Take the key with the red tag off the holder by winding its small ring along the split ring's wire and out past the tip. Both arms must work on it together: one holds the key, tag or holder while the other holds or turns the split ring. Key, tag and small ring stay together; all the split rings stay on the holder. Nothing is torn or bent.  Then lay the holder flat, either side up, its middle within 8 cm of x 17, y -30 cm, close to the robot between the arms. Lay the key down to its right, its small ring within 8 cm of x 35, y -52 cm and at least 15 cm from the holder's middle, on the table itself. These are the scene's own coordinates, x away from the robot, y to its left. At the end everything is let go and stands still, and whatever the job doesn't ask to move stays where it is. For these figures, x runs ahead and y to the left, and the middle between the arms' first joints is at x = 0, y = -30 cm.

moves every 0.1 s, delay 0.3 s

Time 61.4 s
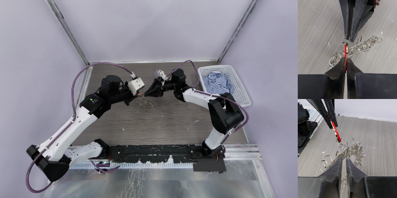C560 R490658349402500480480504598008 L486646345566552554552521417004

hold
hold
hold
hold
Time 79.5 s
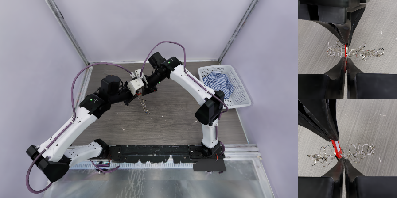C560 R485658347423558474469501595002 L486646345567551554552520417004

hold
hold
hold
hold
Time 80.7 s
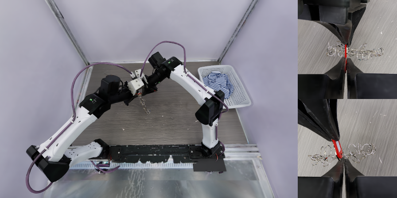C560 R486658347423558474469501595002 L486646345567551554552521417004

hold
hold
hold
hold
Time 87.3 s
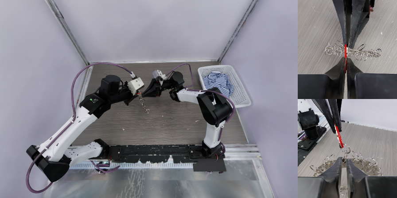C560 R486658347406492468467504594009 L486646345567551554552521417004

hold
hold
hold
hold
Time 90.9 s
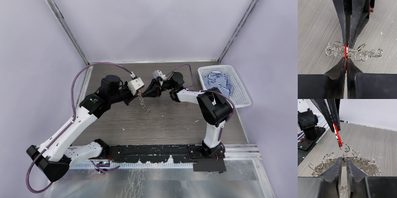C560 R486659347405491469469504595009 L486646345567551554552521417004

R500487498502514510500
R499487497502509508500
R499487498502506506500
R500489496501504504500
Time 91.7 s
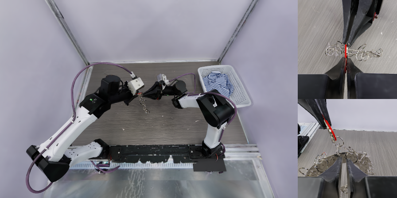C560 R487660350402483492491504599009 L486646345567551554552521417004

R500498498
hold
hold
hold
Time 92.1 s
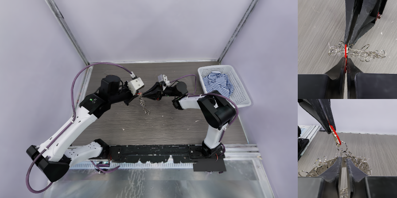C560 R487658348402480492492503600009 L486646345567551554552521417004

R500502500499500499491
R500502500499500499491
R500501500499500499495
hold
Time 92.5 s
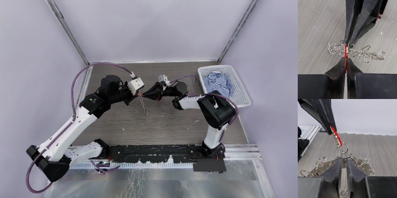C560 R487658348402480492492503600006 L486646345567551554552521417004

hold
hold
R500502500
R500502500
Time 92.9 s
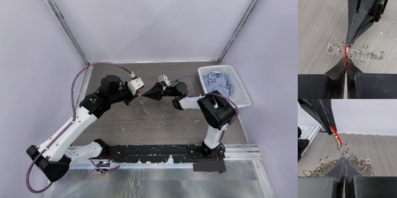C560 R487658348402480492492502600000 L486646345567551554552521417004

R500502500
hold
hold
hold
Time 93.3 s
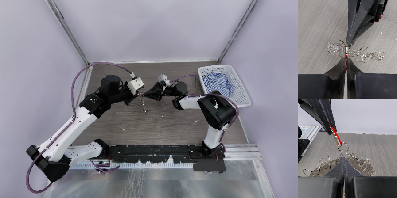C560 R487658348402480493492504600000 L486646345567551554552521417004

hold
R503501500
R506501500
R508501501
R508499502
R507497502
R505496501
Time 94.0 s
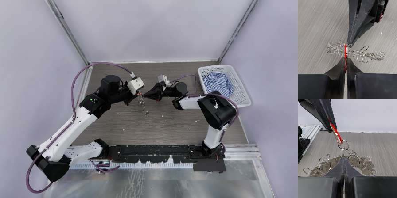C560 R487659347402481493492505600000 L486646345567551554552521417004

R505496501
R504496501502499502500
R504496501
R504496501
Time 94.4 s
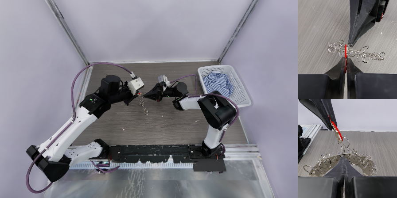C560 R488660347402482493492506600000 L486646345567551554552521417004

R502499501
hold
R500502501
R499503501
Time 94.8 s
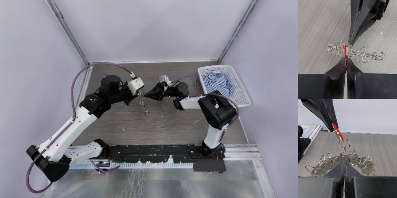C560 R489658347402480492491504600000 L486646345567551554552521417004

R499503502
R499504502
R499503502
R499503502
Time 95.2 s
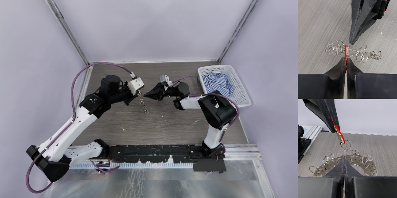C560 R489658347403480491490503599000 L486646345567551554552521417004

R499503502
R499503502
R500504500499503500514
R502503498500505501513
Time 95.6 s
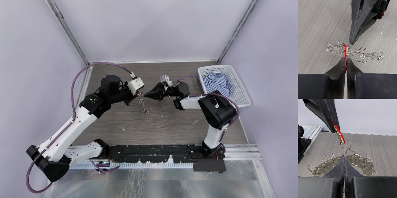C560 R489658347403480491490503599000 L486646345567551554552521417004

R502503498500505501512
R502500500501504501500
R501494500503503502500
R500492500503502502500
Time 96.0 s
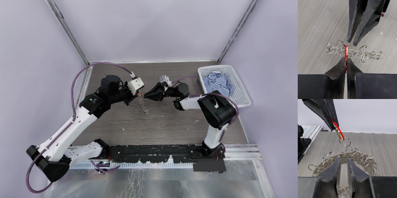C560 R490660347402480493492505600012 L486646345567551554552521417004

R500493500503502502500
R500493500503502502500
R500493499503502502500
R500493498503501502500
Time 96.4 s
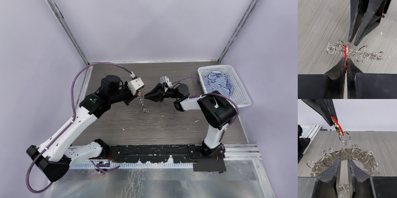C560 R490661347402480495493506600012 L486646345567551554552521417004

R500494497
R500494497
R500496497
R499498497
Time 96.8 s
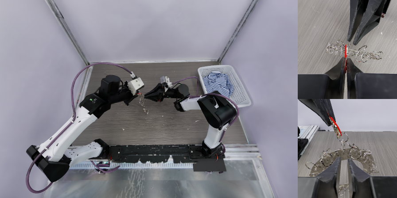C560 R490660348402480497495505600012 L486646345567551554552521417004

R499500498
hold
hold
hold
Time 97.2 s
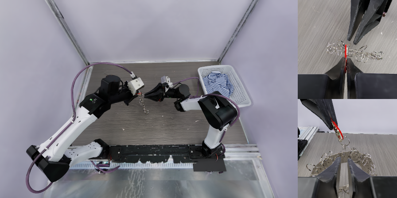C560 R490659347402478496495503600012 L486646345567551554552521417004

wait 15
R498500500
R496500500
R494500500
R493499500
R491499501
R491499503
R492498504
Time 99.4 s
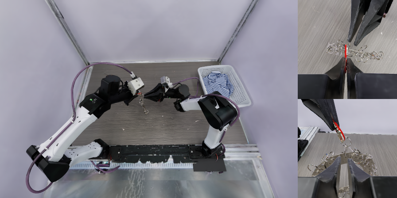C560 R490659347402478496495503600012 L486646345567551554552521417004

R494497506
R495497506
R496497506
R496497506
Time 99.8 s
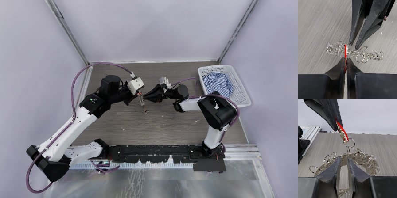C560 R488659345402479494493504600012 L486646345567551554552521417004

R496497505
R497500504
R498502502
R499503501
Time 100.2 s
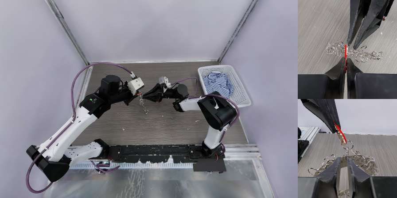C560 R488658346402479495494503600012 L486646345567551554552521417004

R500503500
R500503500
R500502500
hold
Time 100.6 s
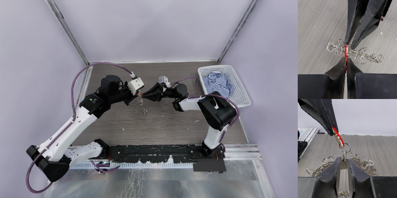C560 R487658347402478496495503600012 L486646345567551554552521417004

hold
hold
hold
hold
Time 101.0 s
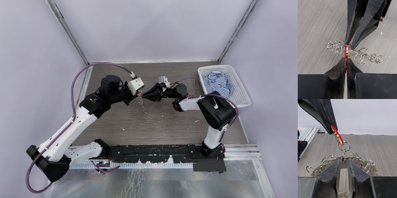C560 R487658347402479496495503600012 L486646345567551554552521417004

hold
hold
hold
hold
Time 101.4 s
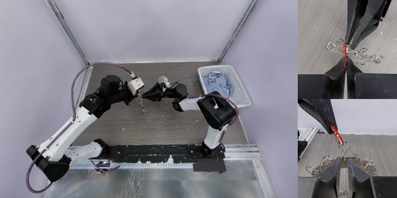C560 R487658347402479496495503600012 L486646345567551554552521417004

hold
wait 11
R500499499500500500487
R500500499500500500487
R500500500500500500493
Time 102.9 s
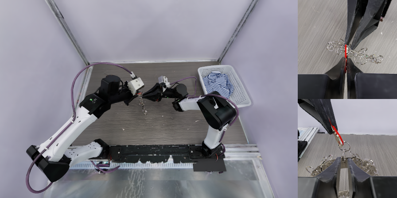C560 R487658347402479496495503600012 L486646345567551554552521417004

hold
hold
hold
hold
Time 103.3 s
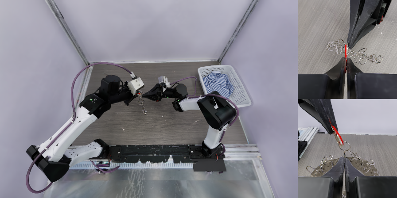C560 R487658347402479496495503600002 L486646345567551554552521417004

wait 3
R500499500493497498498 L503500501501503505497
R500499500486494495498 L506500502503506511497
R500499501480491493498 L508500504504508515497
R501499502477490491498 L509499503504510518497
R501501501474489490498 L507500502504511519497
R502503500473489489498 L505501502504511520497
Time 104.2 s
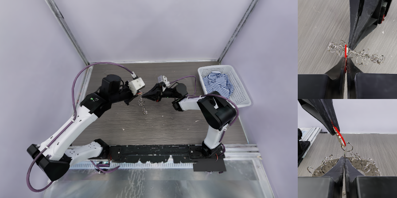C560 R487658347402480494492508599002 L487646346566553553549524416004

R501505499471489488498 L505503500504512521497
R501506498471489487498 L504504500504513521497
R501507498471489487498 L502504499504514521497
R500506497471490486498 L501503498503515520497
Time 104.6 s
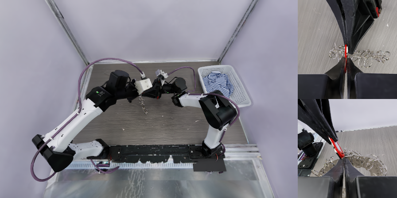C560 R487656348402485489486527595002 L491646347562561549536534413004

R500505497472490486498 L501503497503516519497
R500504496472491486498 L502503496503518518497
R500504496473491486498 L502503495502519518497
R500504496473492485498 L502503495502519518497
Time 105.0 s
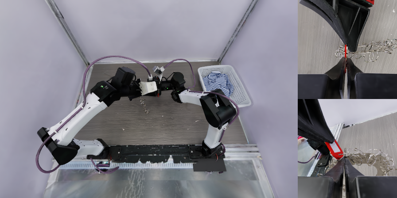C560 R487657349401491486483547586002 L492647348556568547522542412004

R500504496473492485498 L502503495502519518497
R501504495473492485498 L502502495502519518497
R502505494479494488498 L501503492500515513497
R502505493485495492498 L499503489499511509497
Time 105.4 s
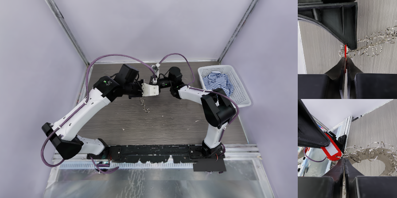C560 R486657350402500481486569571002 L492647347550576541501547412004

R503505493491496495498 L500503489499508505497
R502503495495496497498 L500502490498506504497
R501502496497497498498 L501501491498504503497
R501501497498497499498 L501501491498503502497
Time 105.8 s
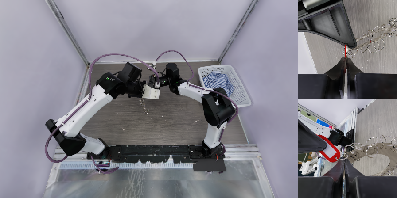C560 R486657350403505477491581558002 L492648347546581537487548413004

R501501497 L501501491498503502497
R501501497 L500501492498503502497
L500500493498502502497
L500500495
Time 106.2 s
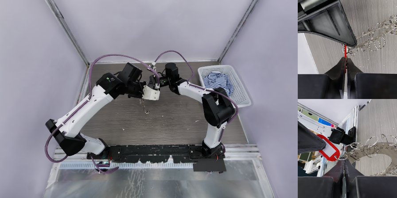C560 R486658349403507475492583555002 L492648346546581536483548414004

L500500496
hold
R499501502
R499501502
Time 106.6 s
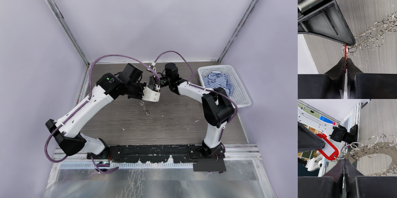C560 R487658348404507473491584554002 L492648344545582534481547414004

R499501502
R499501502
R499501502
R499500502
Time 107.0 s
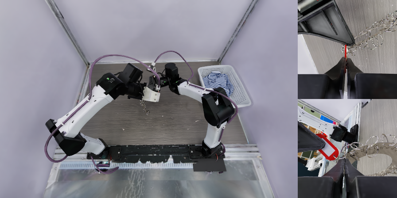C560 R487658348404507473490584554002 L492649344545583534481546413004

R499500502
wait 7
L500499500499497498497
L500498500497495497497
L500498499495492496497
L500497499494490495497
L500497499495491495497
L499497499497493496497
L499497500498495497497
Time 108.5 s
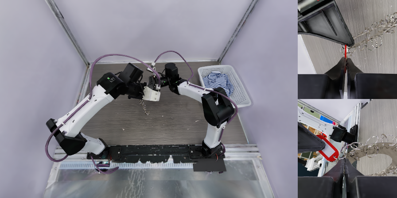C560 R487658348404506473490583554002 L492649344545583534483545412004

L499496500499497497497
L499496500499497498497
L499497500499498498497
L499497500499498498497
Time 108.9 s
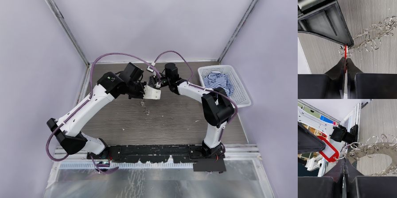C560 R486658348404506473490583554002 L492649344544583534488542410004

L499498500
L499498500
hold
hold
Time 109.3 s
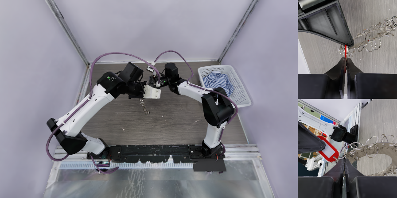C560 R486658348404506473490583554002 L492648344545583534490542410004

hold
hold
hold
L501500499497494497497
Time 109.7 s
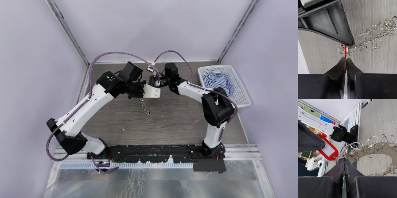C560 R486658348404506473490583554002 L491648345545583534492542410004

L502500499493488495497
L502501500490483493497
L503501500488480491497
L503502499489481492497
L502501498490483493497
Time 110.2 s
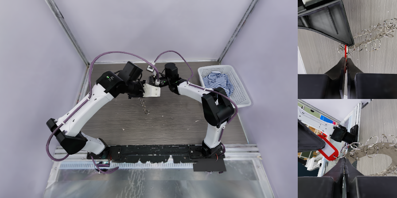C560 R486658348404506472490583554002 L491648345545583534497539408004

L502501498491485494497
L501500498491486494497
L501501498493490495497
L501501497495494497497
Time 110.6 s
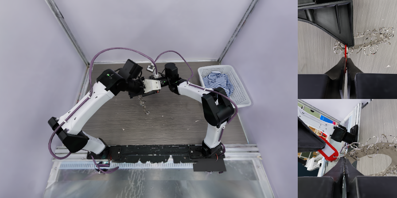C560 R486658348404506473490583555002 L491647346545583535516531406004

L502502497497497498497
L502502497
L502501497
L502501497
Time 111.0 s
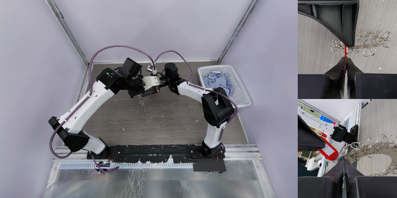C560 R486658348404506473490583555002 L491647347545582535525526407004

L502501497
L501501498
L501501498
L501501498
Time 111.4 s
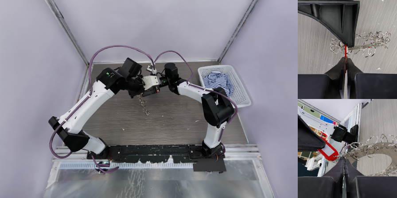C560 R486658348404506472490583554002 L491647347545582535527525407004

L501501498
L501501498
L501501498
L501501498
L501501498
L501501498
L501501498
L502501498501503501497
L503502498502505502497
L503502498503507503497
L504503498504509504497
L504503498505511504497
L505504498506511505497
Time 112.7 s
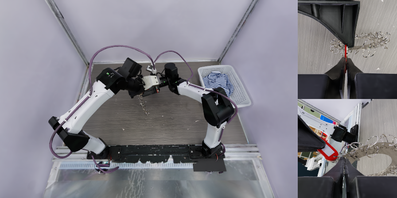C560 R486658348404506472490583554002 L491647347545582535528525407004

L504503499505509504497
L502502500504507503497
L502501500504505502497
L502500500503504502497
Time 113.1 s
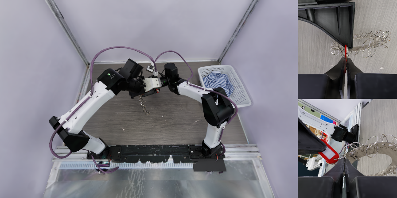C560 R486658347404506472490584554002 L492648346545583534520527406004

L502500500503504501497
L501500500503503501497
L501500500502502500497
hold
